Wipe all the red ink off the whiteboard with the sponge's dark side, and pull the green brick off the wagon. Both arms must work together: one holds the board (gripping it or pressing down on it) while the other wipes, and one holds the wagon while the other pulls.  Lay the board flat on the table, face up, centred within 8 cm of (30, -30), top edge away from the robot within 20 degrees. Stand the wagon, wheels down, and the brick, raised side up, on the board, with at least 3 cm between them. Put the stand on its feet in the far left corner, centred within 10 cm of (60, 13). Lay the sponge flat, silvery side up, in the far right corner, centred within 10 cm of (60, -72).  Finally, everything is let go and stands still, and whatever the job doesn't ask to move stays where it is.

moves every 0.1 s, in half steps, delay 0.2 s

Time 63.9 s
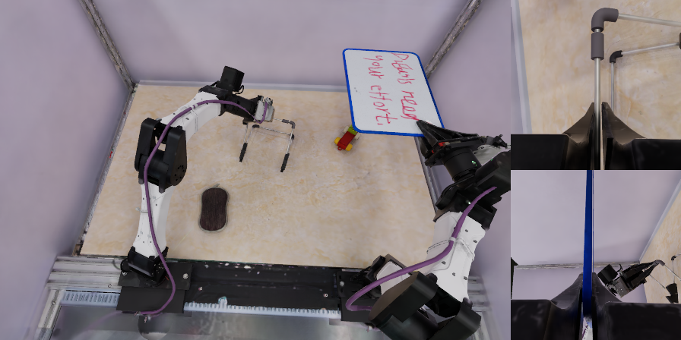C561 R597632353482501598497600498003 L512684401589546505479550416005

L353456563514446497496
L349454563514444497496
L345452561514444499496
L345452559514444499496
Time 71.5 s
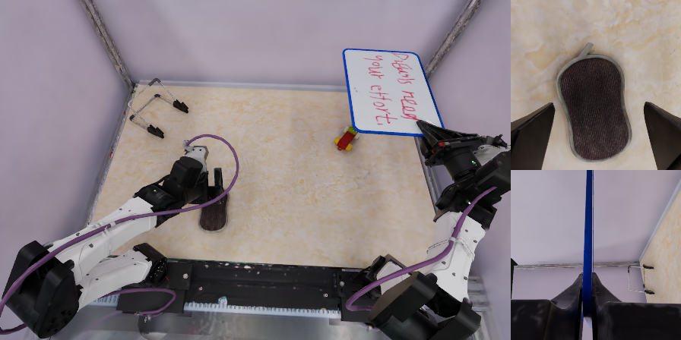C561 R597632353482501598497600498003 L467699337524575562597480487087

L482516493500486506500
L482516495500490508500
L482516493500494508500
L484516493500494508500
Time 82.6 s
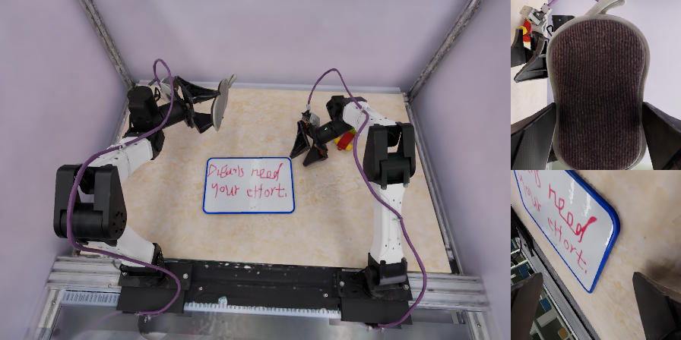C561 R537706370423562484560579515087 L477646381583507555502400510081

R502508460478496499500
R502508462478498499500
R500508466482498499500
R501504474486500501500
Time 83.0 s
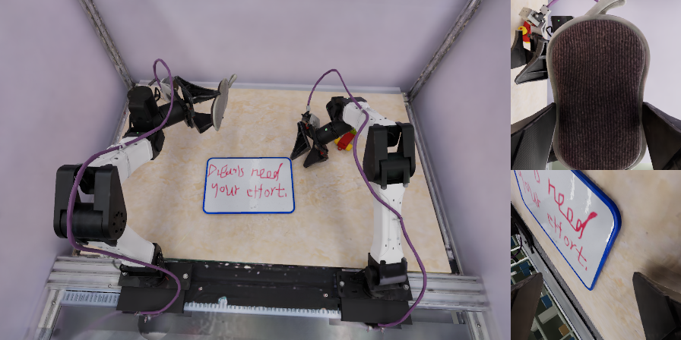C561 R538706369423561482560579514087 L477646381583507555502400510081

R499500482490500500500
R500498490
R498498498
hold
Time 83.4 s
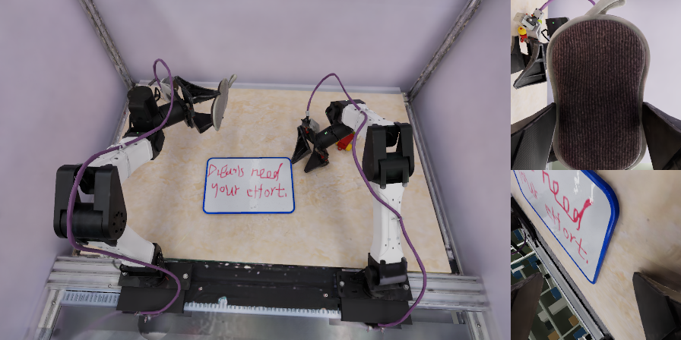C561 R538707365424561477560579509087 L477646381583507555502400510081

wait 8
R498498502
R502474504
R506450506
R504416510504508504500
R503386516506514508500
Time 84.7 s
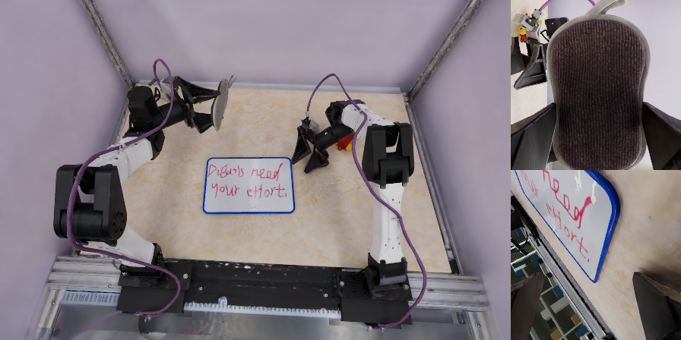C561 R538706365424560477560580508087 L477646381583507555502400510081

R493384518509528512500
R485380523511538516500
R477390527513546519500 L512510499
R472404535515548521500 L524518499
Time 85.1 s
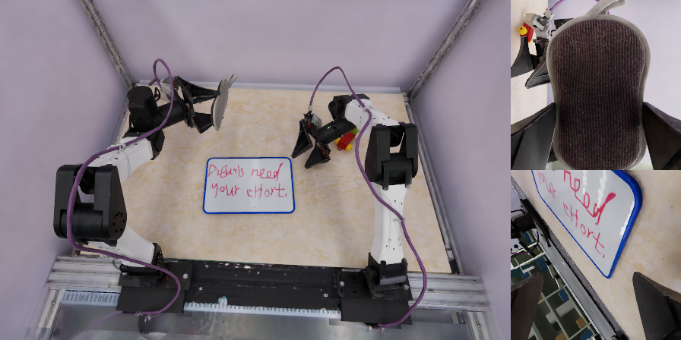C561 R537696366420558483558582504087 L477646381583507555502400510081

R470416545515550523500 L538528498
R468420551517550523500 L548532500
R466414556519552523500 L556536501
R467408558521552523500 L554540506
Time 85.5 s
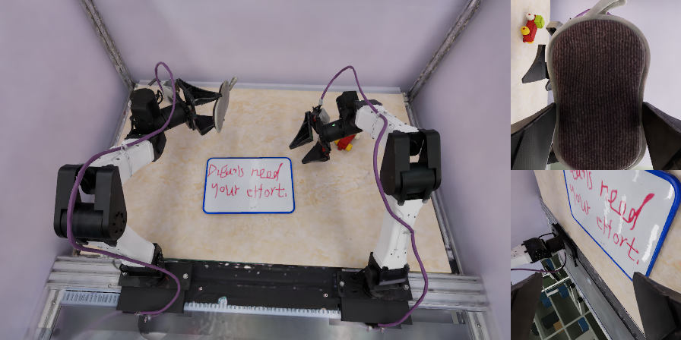C561 R533688366415552500552585494087 L479648381583508555502401511081

R467400560523552523500 L550544508
R463400560525552523500 L550542508
R463402560525554521500 L550538508
R465404558525556521500 L552536508
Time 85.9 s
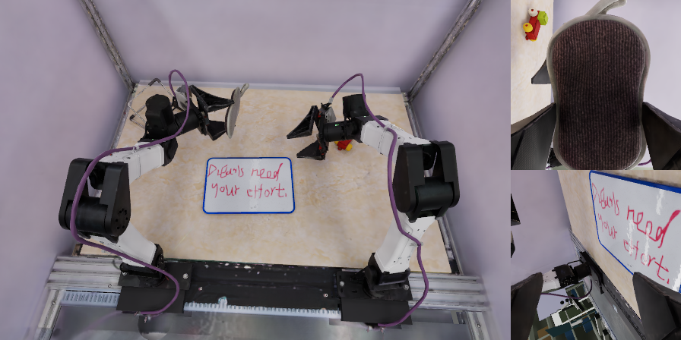C561 R529680371413542523540590484087 L487654380583509555503401511081

R469400559525558521500 L548534506
R473396559527558521500 L546530506
R461398560527556521500 L532520505
R447402558525554521500 L520512505
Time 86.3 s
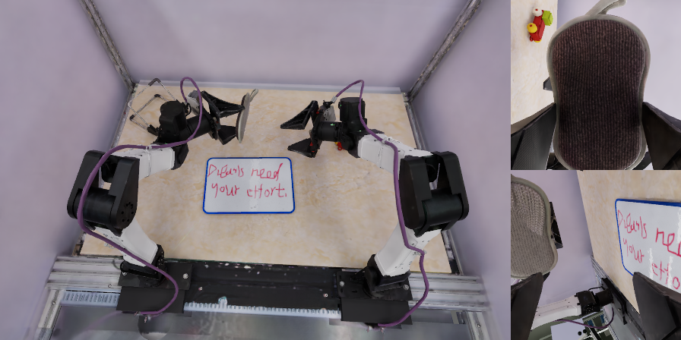C561 R523675374416536540531593481087 L493659380583509555504401511081

R442416551523542517500 L512506503
R448430544521534513500 L510504504
R478442539516526509500 L510506504
R496448538516524507500 L510508502
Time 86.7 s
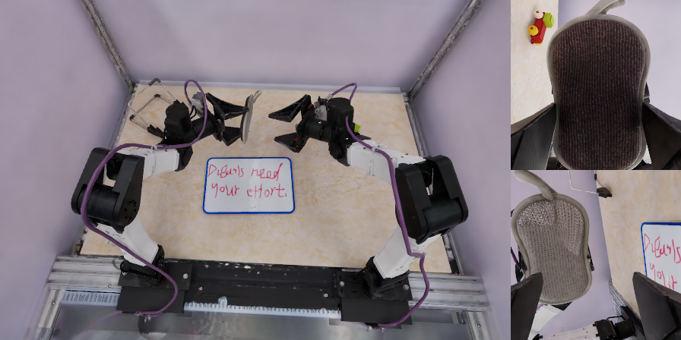C561 R513668378422530555523595481087 L495660380583508556504401510081

R506452536516520507500 L510508502
R503452532516516507500 L508504500
R501452528516514507500 L504500500
R501454526516512507500
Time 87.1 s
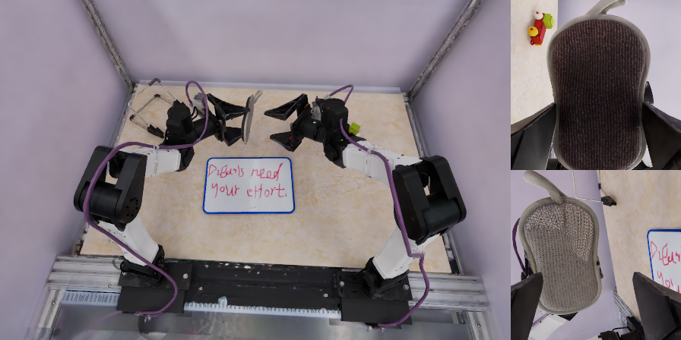C561 R511667379425529559521596480087 L496661381583508555503401510081

R501456522514510505500
R499462516512506505500
R498472510508504504500
R500486502
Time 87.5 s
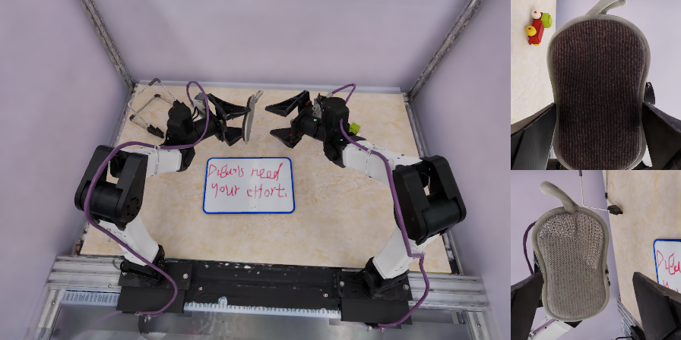C561 R511664382427525563519597483087 L496661381583507555502400509081

R500494498
R500498496
R500500496
R500500496
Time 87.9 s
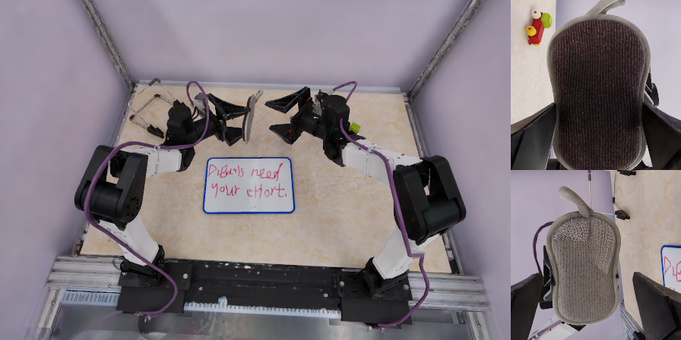C561 R511662383427522565517597486087 L496661381583507555502400509081

R500500496
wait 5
R486498499500498498500
R472498499500496498500
R454498502500494498500
R446498506502494498500
R451510512
R457530514496498496500
R469542515492500494500
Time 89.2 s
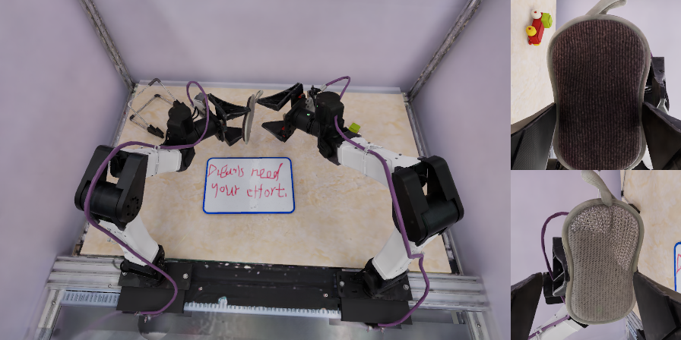C561 R504656382424519563517598490087 L496661381583507555502400509081

R475540515492502494500
R485540515494502494500
R491542512494502496500
R495550512494502496500
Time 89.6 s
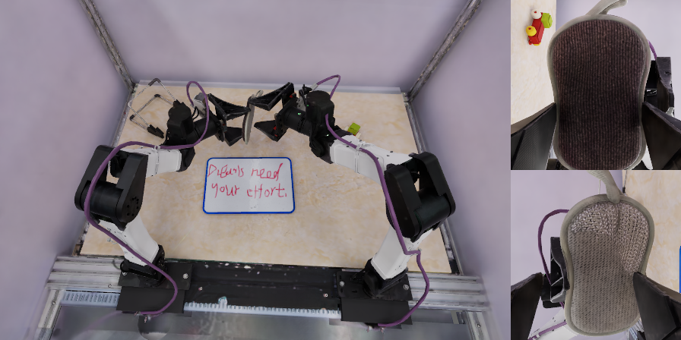C561 R499657382424520562517598490087 L496661381583507555502400509081

R496556510494502496500
R494550510496502500500
R494546508496502506500
R492546506497502514500
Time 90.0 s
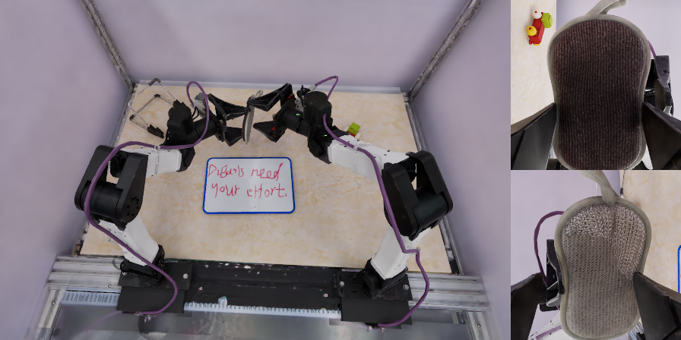C561 R498659383424520562518598490087 L496661381583507555502401510081

R490550504495502522500
R488548503495502526500
R484544503495502530500 L500496500
R484538501497502526500 L502494496
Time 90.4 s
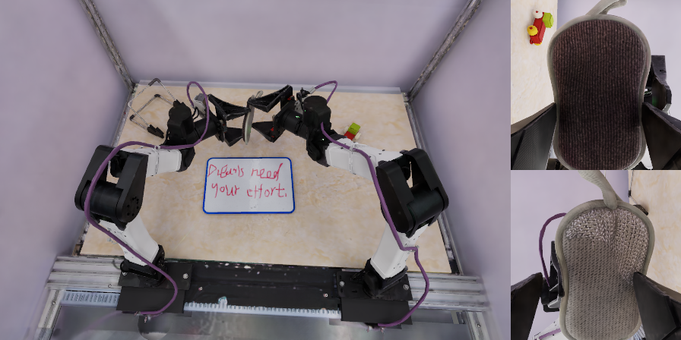C561 R498660384424513564509599491087 L496662381583508556503401511081

R484534499497500522500 L504492494
R488526495496498510500 L508492492504506498490
R490520492494496498500 L509492488504506498490
R490520492494496494482 L509492488504508498490
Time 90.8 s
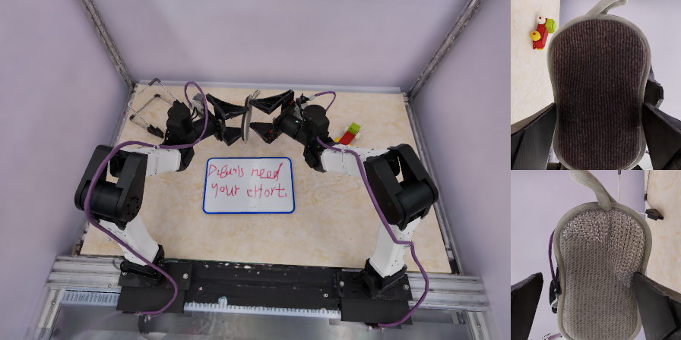C561 R497661385425504566498600492087 L495662382581509558503401511080

R490520492494496496482 L509492488504508498490
R490516492496496496487 L509492488502506498490
R490508492 L508496490
R490508492 L508498490
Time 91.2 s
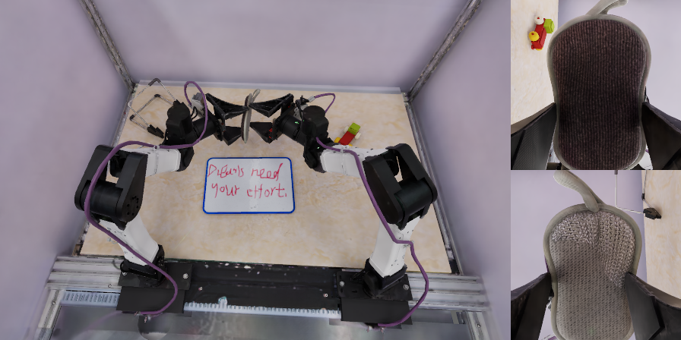C561 R497662385425506566499599489070 L495662382581508558502400510080

R490508492 L508498490
R490508492 L508498492
R490508492 L508498492
R490508492 L508498492
R492508492 L508498492
R492508492 L508498492
R492506494 L508496492
R492506494 L506496492
R492506494 L506496494
R492506494 L506496494
R494504494 L506496494
R494504494 L506496494
R494504494 L506496494
R494504494 L506496494
R494504494 L506496494
R494504494 L506496494
R494504494 L506496494
R494504494 L506496494
R494504494500496500518 L506496494
R494504494500496500518 L506496494
R494504496500496500514 L506494494
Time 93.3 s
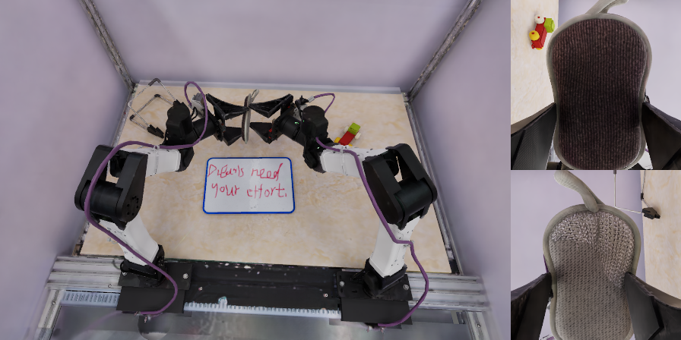C561 R497663385425507566500599490074 L495662382582508557503401510080

R494506496 L504492498
R494506496 L504492498
R494506496 L504492498
R512506493 L504492498
R530506493498498498500 L504492498
R558504491496498494500 L504492498
R584504490495498488500 L504492498
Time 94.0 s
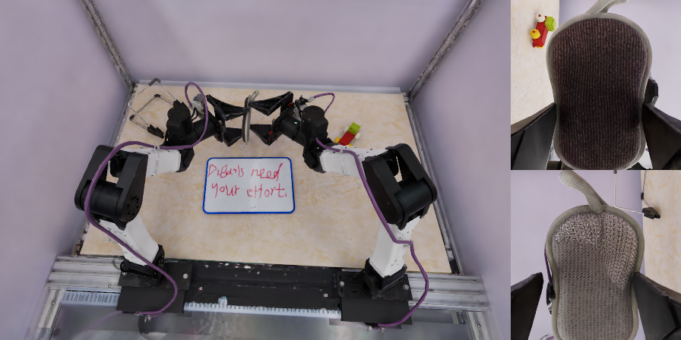C561 R497663385425507565500600490087 L495662381582508557503401510080

R606502495493500478500 L498492504
R622500504495502472500 L485494517502492500490
R619502513495506472500 L473498531502486502490
R607508511493508474500 L468500540502480502490
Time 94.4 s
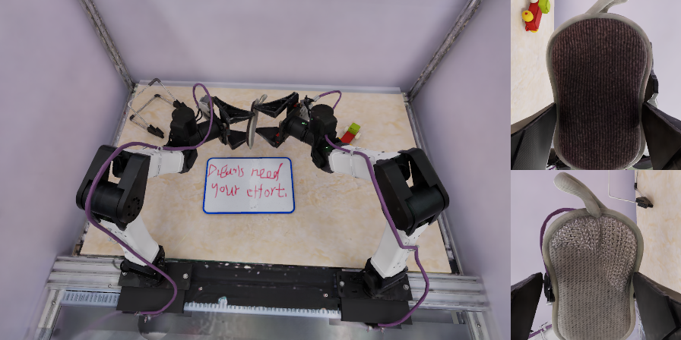C561 R504661381422513561507599489087 L500661376588507548502401510080

R553514512493506482500 L472500537502480502490
R509512514495504488500 L476500535502482502490
R489502521498506494500 L481500529502486502490
R481498525500508496500 L491498518502490502490
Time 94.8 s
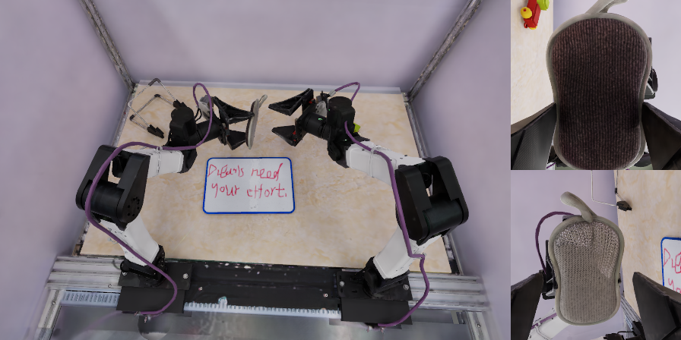C561 R513662381423522560517598486087 L498661378586507551502401510080

R495508528498512498500 L496500510
R513518531496514496500 L500504502
R530520535496516496500 L502504498
R534516535498516498500 L502504498
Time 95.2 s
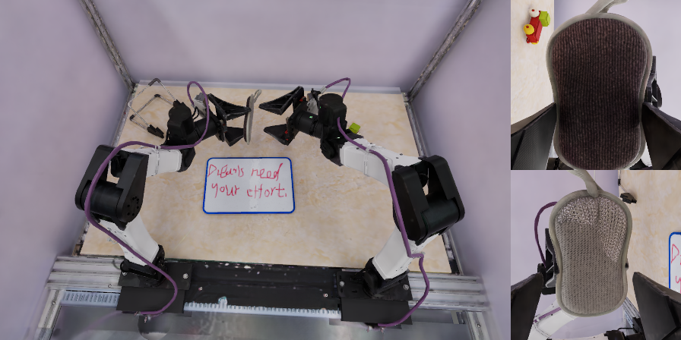C561 R506660379421521558518598488087 L497661381583506555501400509080

R532514535498514498500 L502504496
R532512533498514498500 L502504496
R527510529498512498500 L502504496
R523504523500510500500 L502502496
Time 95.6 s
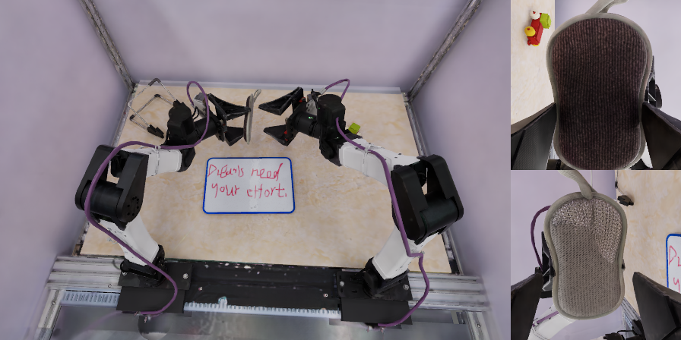C561 R506662380423522559518597487087 L497661381583506555502400509080

R519498517500508500500 L502502496
R508496510 L502502496
R500496502
hold
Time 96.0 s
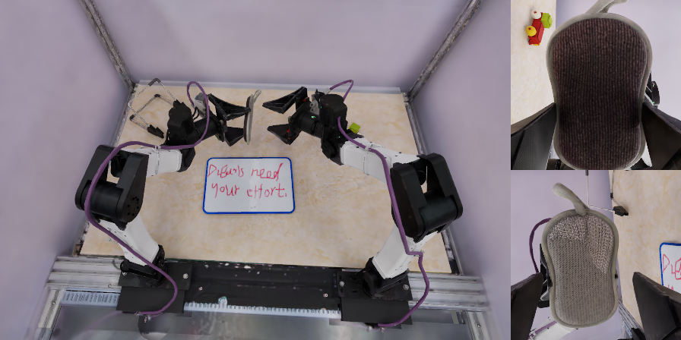C561 R510663384426523563519597486087 L497661381583507555502400509080

hold
hold
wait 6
R484500497500494498500
R468498497502492496500
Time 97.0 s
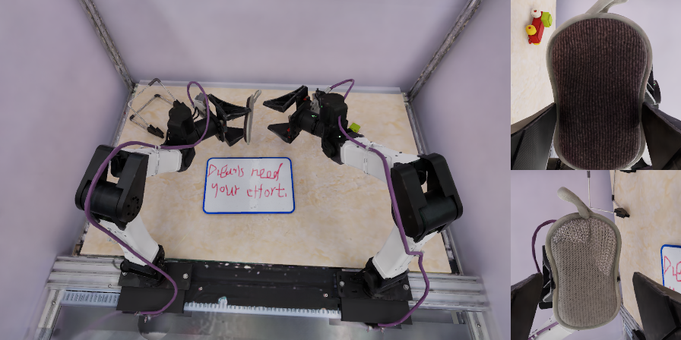C561 R510662384426523563518597486087 L497661380583507555502400509080

R454494500504488494500
R444492499506486494500
R444494493506486492500
R452500492506490492500
R464504492504494494500
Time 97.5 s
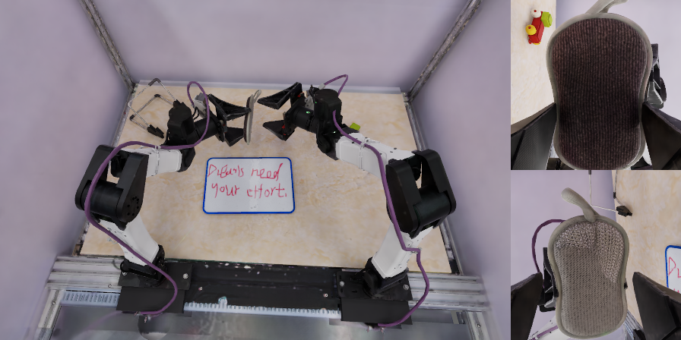C561 R503661385424523560519597487087 L497661380583507555502400509080

R470504495504496494500
R480510497504498496500
R488512499504498496500
R494518498504500496500
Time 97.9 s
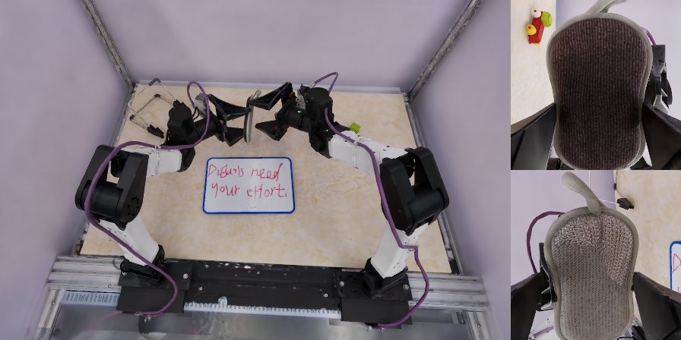C561 R499661384422524558521597487087 L497661380583507555502400509080

R494520496506500496500
R494518496506500500500
R492516494506498506500
R488516493507500514500
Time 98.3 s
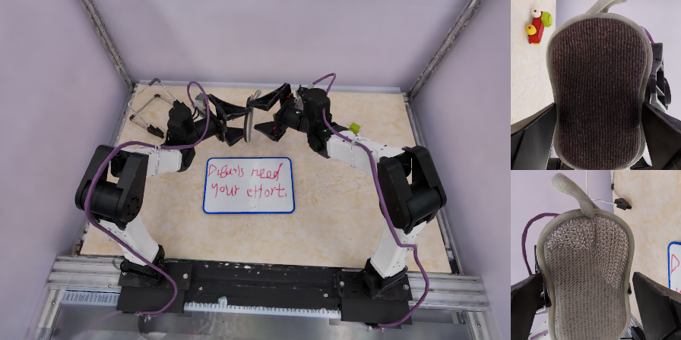C561 R499663385423525558521597487087 L497661380583507555502400509080

R486516491505500522500
R484516491503500528500
R482512491503500532500
R484508491501500528500
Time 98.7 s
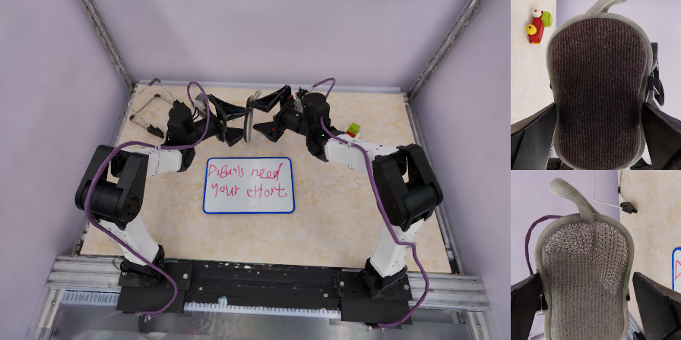C561 R498664386422517560513599490087 L497662380583507555502400510080

R487508489501500524500 L500496502
R491500486500498510500 L500496502
R495494488500498500500 L500496502
R497494488500498496482 L500496502
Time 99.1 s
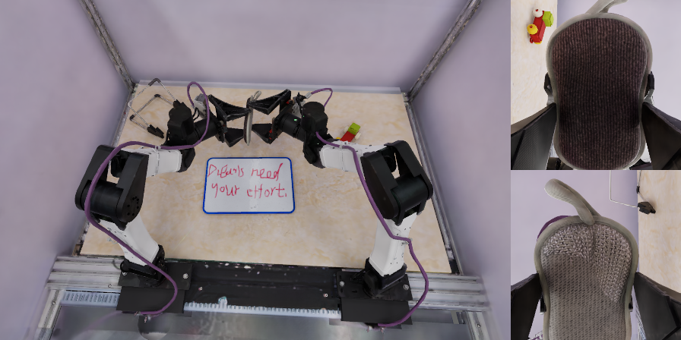C561 R496664386421507561502600491088 L497662380583508555502401510080

R497496488500498496482 L502496500
R497496488500498496485 L502494502
R497496488500498496485 L500494502
R497496488500498496485 L500494502
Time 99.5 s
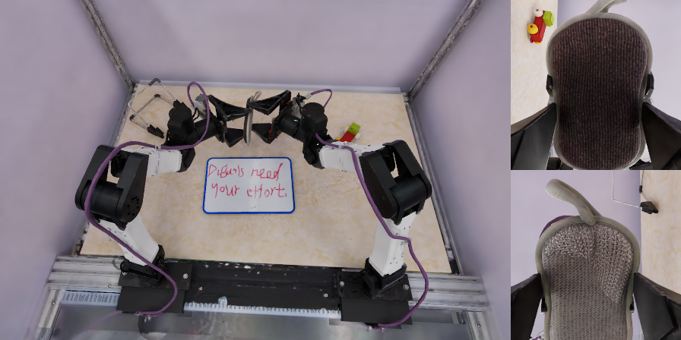C561 R496664386421507561501600491085 L497662380583508555502401510080

R497496488 L500494502
R497496488 L500494502
R497496488 L500496502
R498498490 L500496504
R496498490 L500498504
R496502492 L498500504
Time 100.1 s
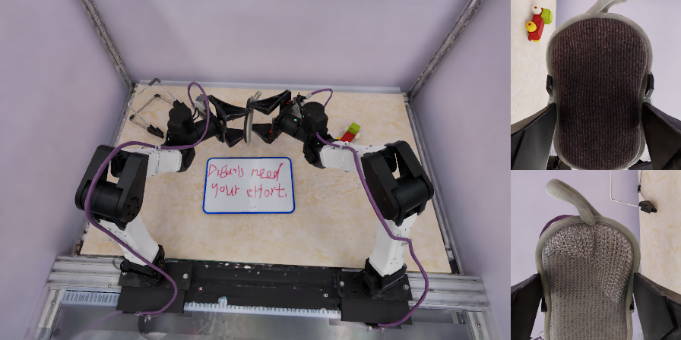C561 R496664386421508561503599490085 L497661380584507554501401511080

R496502492 L498500506
R496504492 L498502504
R496504492
R496504494
R496504494
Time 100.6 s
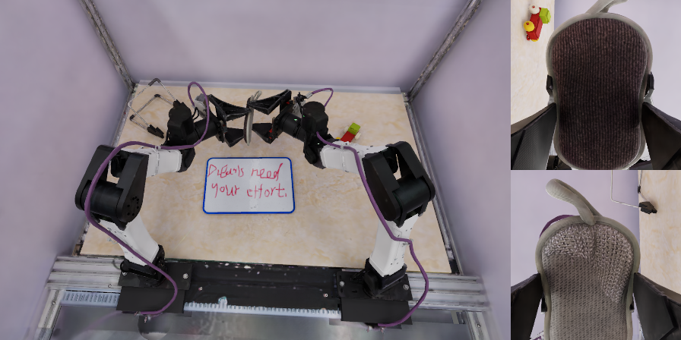C561 R496663386421508561503599490085 L497661380584507554501401511080

R496504494
R496504494
R496502494
R496502496 L500502504
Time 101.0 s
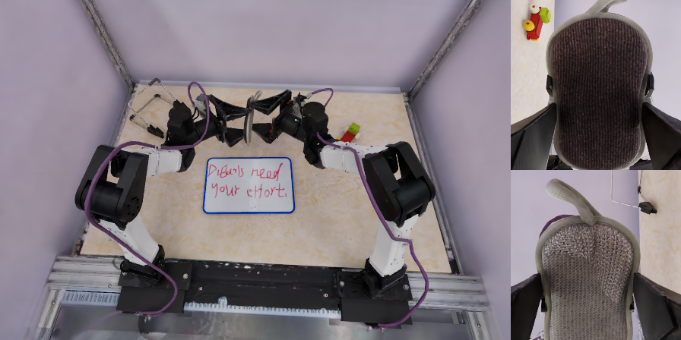C561 R496663385421508561503600491085 L497661380584507554501401510080

R496502496 L500502504
R496502496 L500500504
R496502496 L498500504
R496502496 L498502504
R498502496 L498500504
R498502496 L498500504
R498502496 L498500504
R498502496 L498500504
R498502496
R498502496 L500500504500498500514
R498502496 L500500504500498500508
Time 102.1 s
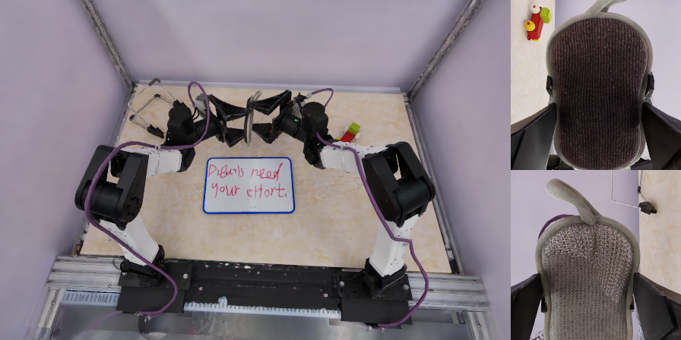C561 R496663385421508561503600491084 L497661379584507553502400510080

R498502496 L500500504498498500507
R504500506 L502498496494502496500
R504498506 L502496496490502494500
R502498504 L502496496490504492500
